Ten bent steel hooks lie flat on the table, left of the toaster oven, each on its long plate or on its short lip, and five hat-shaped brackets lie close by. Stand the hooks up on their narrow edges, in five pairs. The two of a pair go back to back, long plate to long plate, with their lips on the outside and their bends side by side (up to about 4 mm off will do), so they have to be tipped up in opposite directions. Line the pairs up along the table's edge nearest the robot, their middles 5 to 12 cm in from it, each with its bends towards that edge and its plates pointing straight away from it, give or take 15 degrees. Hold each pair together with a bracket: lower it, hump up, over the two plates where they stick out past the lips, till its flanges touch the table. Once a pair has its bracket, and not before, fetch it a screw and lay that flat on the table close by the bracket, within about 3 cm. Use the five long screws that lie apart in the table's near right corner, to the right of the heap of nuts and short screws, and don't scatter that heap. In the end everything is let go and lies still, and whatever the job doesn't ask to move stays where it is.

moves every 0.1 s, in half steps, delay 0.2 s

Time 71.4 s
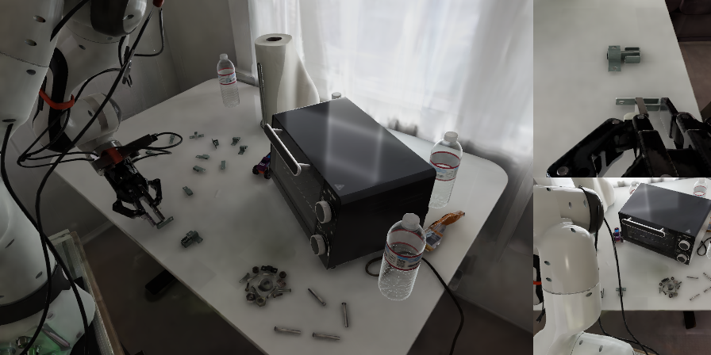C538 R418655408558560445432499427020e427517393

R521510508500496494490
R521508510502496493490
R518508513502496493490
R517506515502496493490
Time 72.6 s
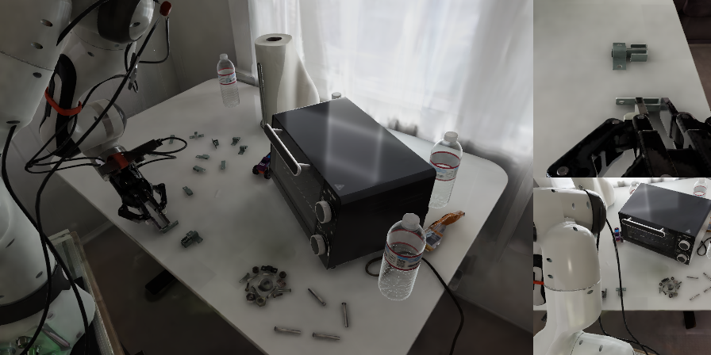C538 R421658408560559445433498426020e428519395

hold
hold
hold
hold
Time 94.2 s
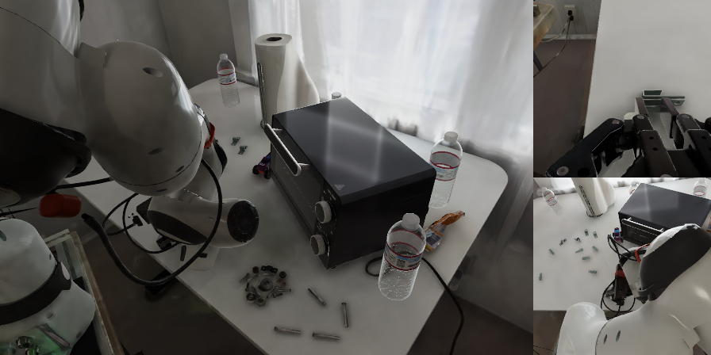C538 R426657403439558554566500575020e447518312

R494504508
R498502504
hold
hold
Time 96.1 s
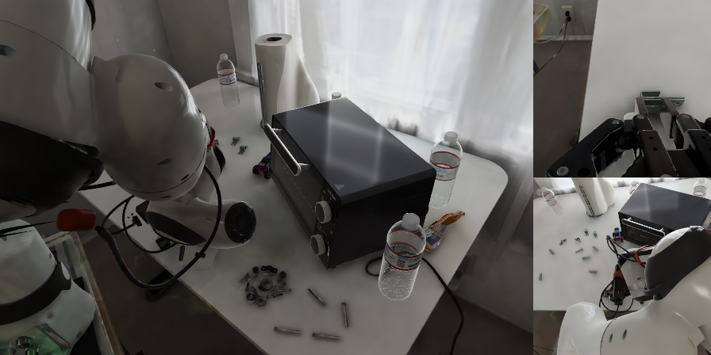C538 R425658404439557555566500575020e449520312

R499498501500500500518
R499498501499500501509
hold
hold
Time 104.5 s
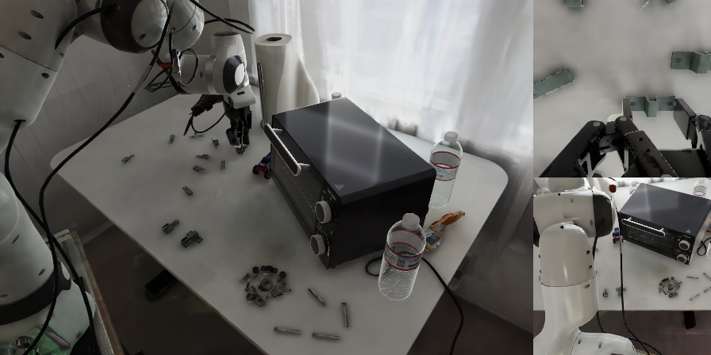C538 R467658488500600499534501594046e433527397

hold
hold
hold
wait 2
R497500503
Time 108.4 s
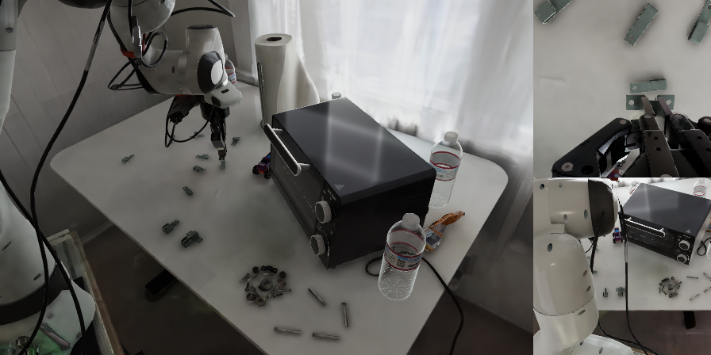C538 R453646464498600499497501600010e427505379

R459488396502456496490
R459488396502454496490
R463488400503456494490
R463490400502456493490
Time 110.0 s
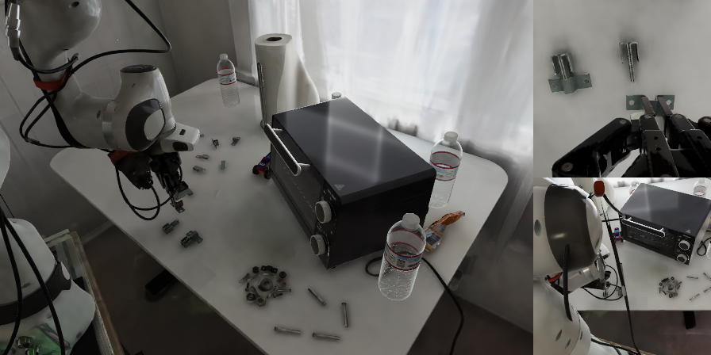C538 R430650418498600499434500576010e410490361

R502502482503484494490
R503504483503484494490
R502506484502488496490
R496508487503490497490
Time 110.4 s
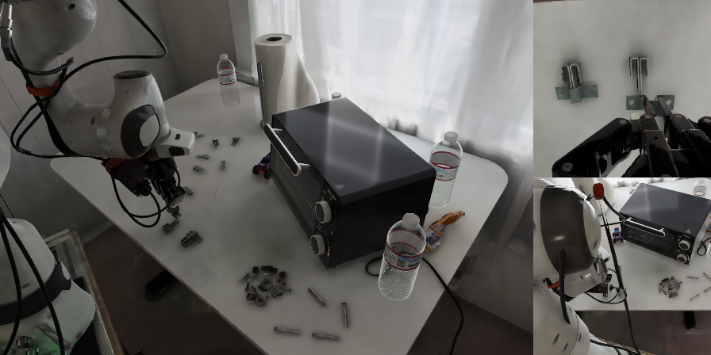C538 R429651413500600499429500570010e410489360

R492508494503492497490
R492508500503494500490
R493508504
R493506507
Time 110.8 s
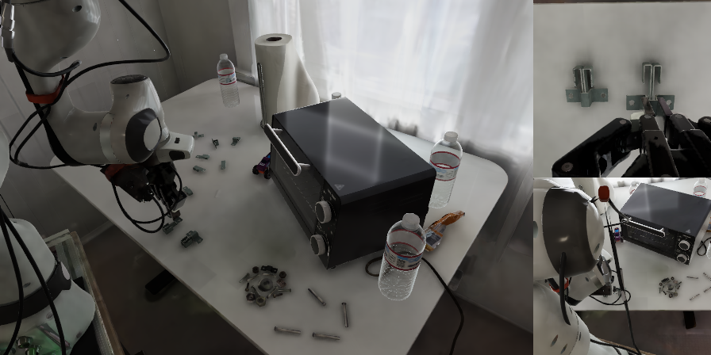C538 R429652411501600499426502568010e411490360

R494504508
R496502510
R497502511
R497502511
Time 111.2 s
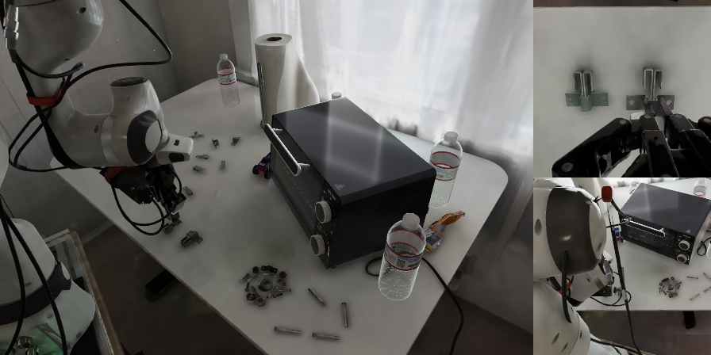C538 R428653410500600498426501567010e412490360

R497502508
R498502507
R503500506
R504500504
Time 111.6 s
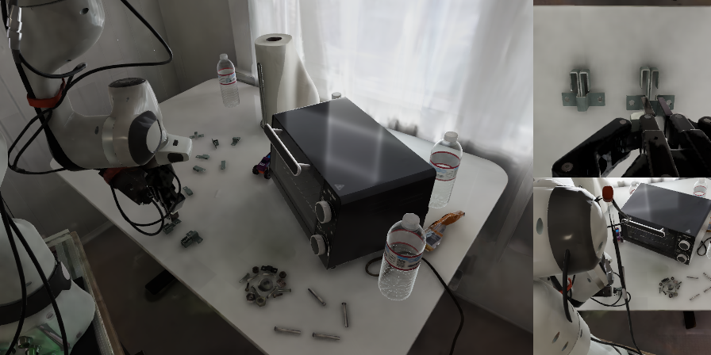C538 R428653411500600500425501567010e412490361

hold
hold
hold
hold
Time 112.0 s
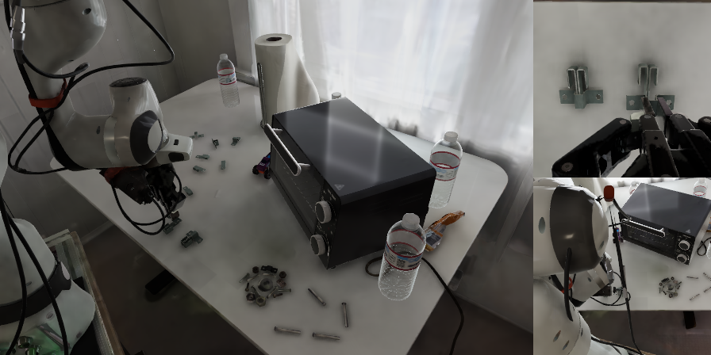C538 R428653412500600500425500567010e413490361

hold
R500504497
R500508497
R501508499
R499506501
R498502504
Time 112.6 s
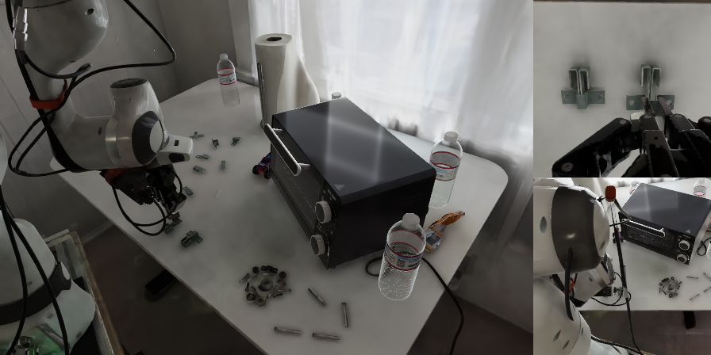C538 R428653411501600500425501566010e413491361

R497500506
R498500504
R497500503
R497500503
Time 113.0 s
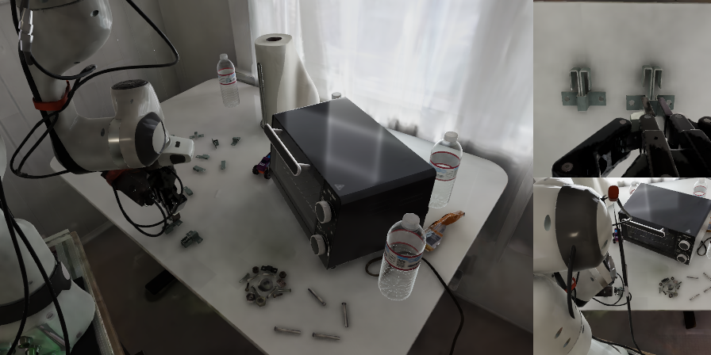C538 R428654411500600500425501566010e414491361

hold
hold
hold
R500504500
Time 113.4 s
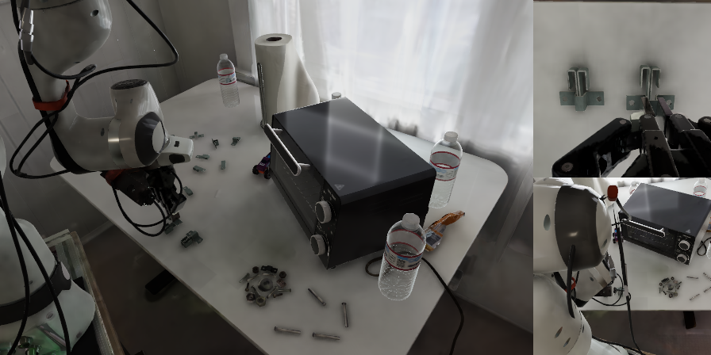C538 R428654412500600500425501567010e414491361

R500508500
R500508500
R499506501
hold
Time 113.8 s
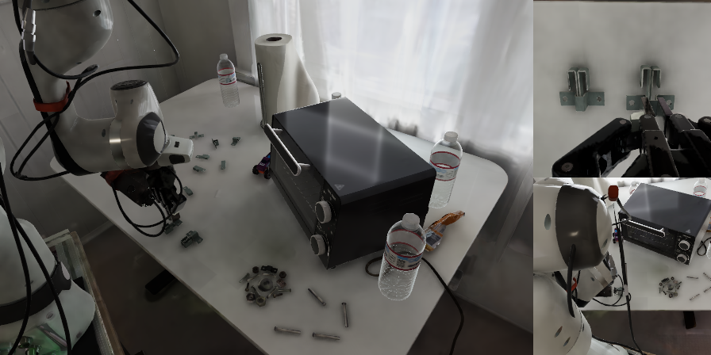C538 R428654411501600500425501566010e414491362

hold
hold
hold
R500502500
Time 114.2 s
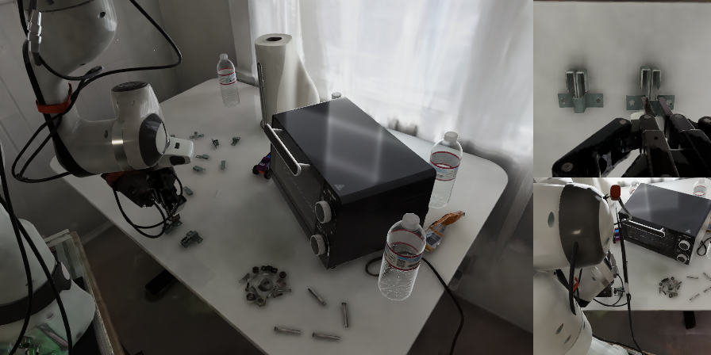C538 R428655412500600500425500567010e415492362

R500504500
R500506500
R500508500
R500506500
R501506501
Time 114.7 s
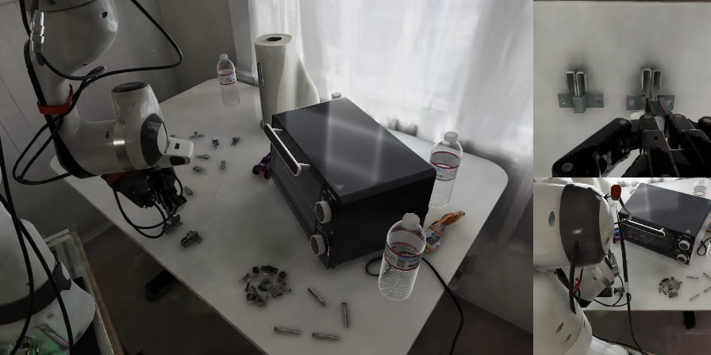C538 R428655412501600500425501566010e416492363

R500502503
hold
R499504501
R500506500
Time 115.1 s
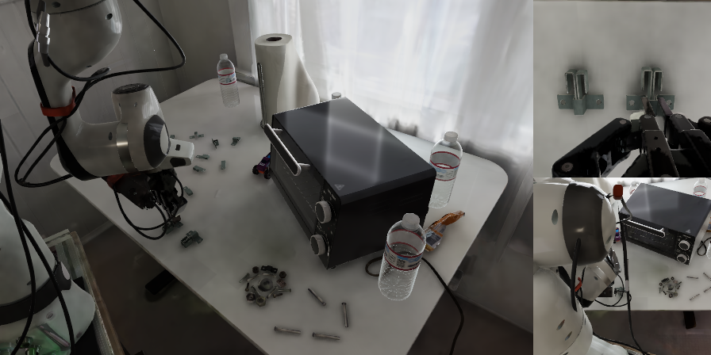C538 R428656412500600500425500567010e417493363

R500508500
R500510500
R499510501
R499510501
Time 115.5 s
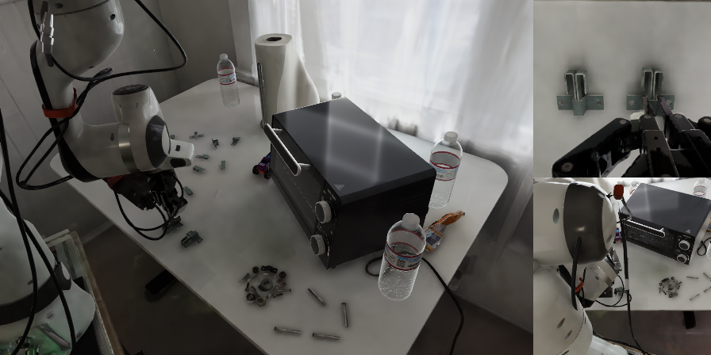C538 R428657411501600500425501566010e417493364

R499508501
R500504503
hold
hold
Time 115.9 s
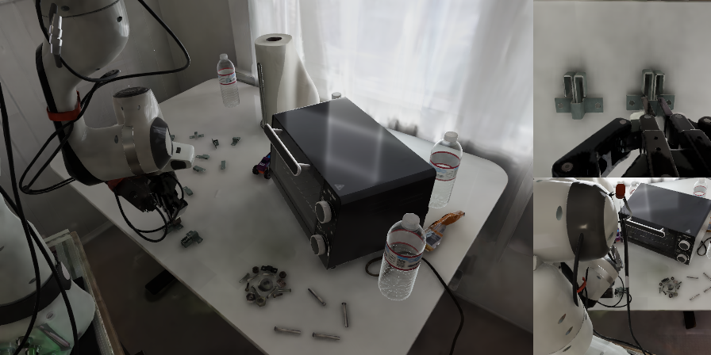C538 R428658411500600500425501567010e419494365

hold
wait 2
R500500500500500500540
R500500500500500500540
R500500500500500500540
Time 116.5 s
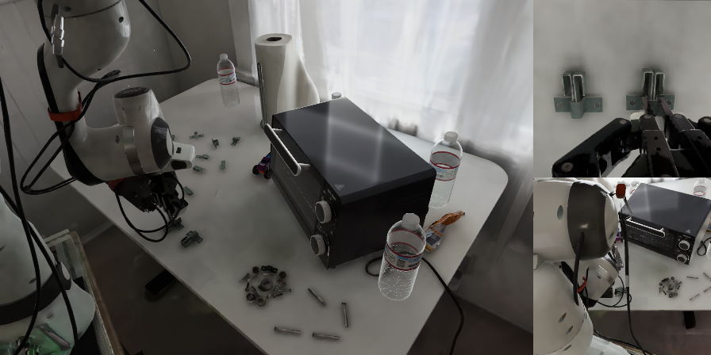C538 R428658412500600500425500567011e419494365

R500500500500500500540
R500502500500500500538
R500502500500500500529
R500500500500500500521
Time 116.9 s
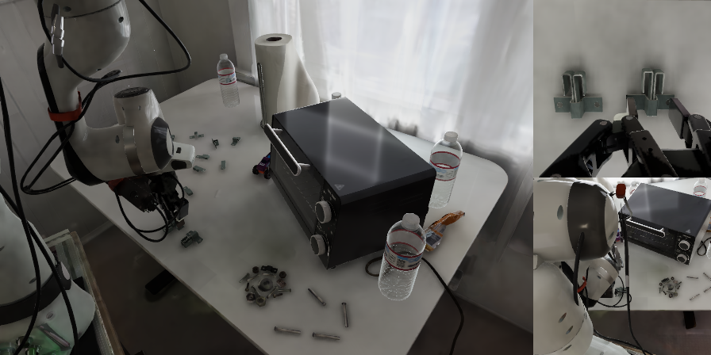C538 R428658412500600500425500567041e419494365

R500500500500500500512
hold
hold
hold
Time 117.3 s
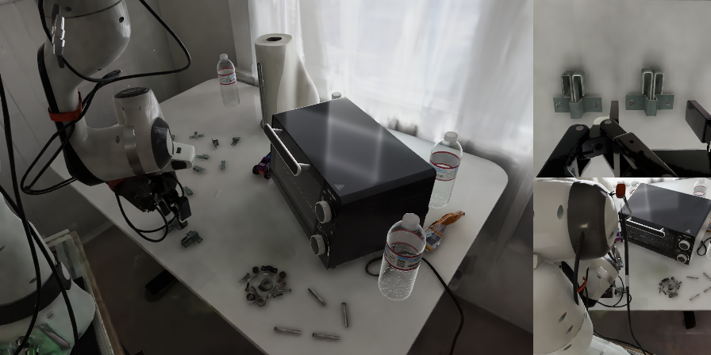C538 R428658412500600500425500567067e419494365

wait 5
R500498500
R500494500
R500486500
R501478499
R504462504503498497500
R507448504503496494500
R512444522507494487500
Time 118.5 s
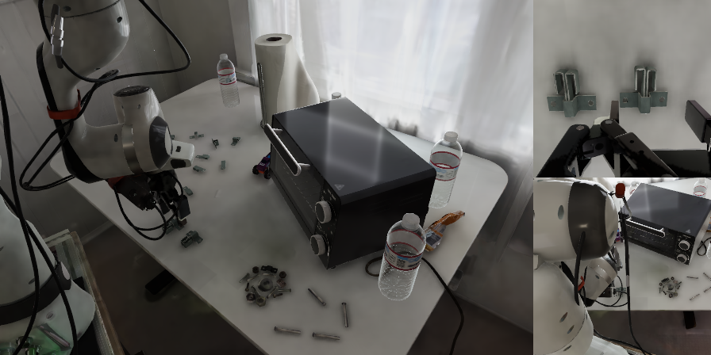C538 R427657414499600501426499568066e418494365

R516444537512494480500
R516454534512494480500
R514464553516496479500
R515472571519496479500
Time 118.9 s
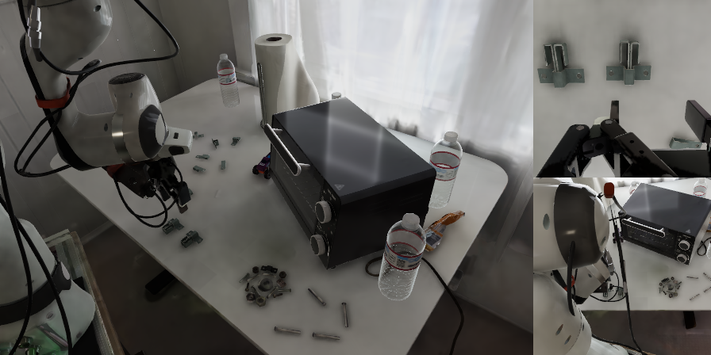C538 R428651420503600506425498566066e413491362

R518478580520498481500
R517486591523498481500
R517494599523500481500
R515502597523500484500
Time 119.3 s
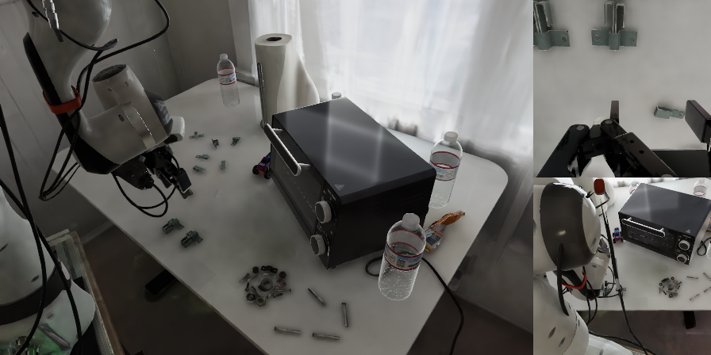C538 R430646430515597518423500564066e412491364

R519508604522500482500
R520514608522500479500
R516514604522498479500
R513522606523498481500
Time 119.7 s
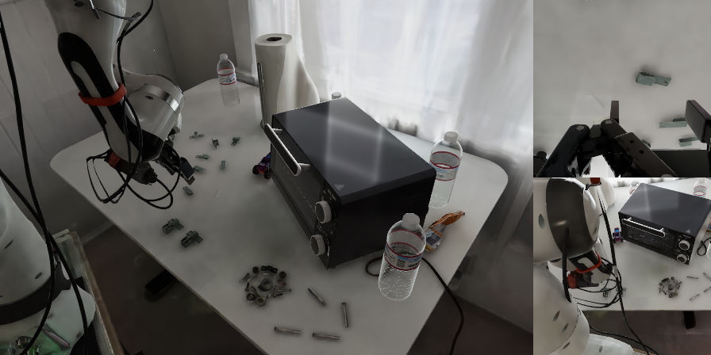C538 R432645441522594528422500563066e414493369

R510526601522498482500
R510530592520498484500
R508526572516500488500
R507530557513500490500
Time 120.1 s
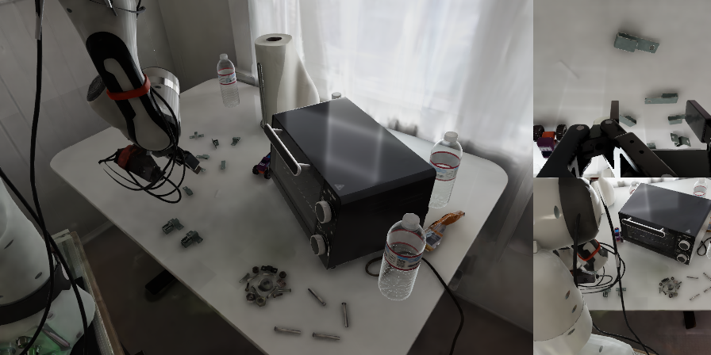C538 R434647456532587539421501561066e418498376

R506530544510500493500
R506528536509500495500
R505522528507500496500
R504518521
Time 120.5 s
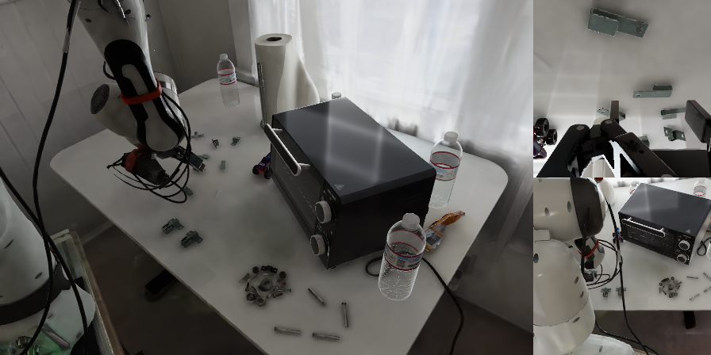C538 R434651462534583543421501561066e422502380

R502514514
R501514510
R501516507
R503514506
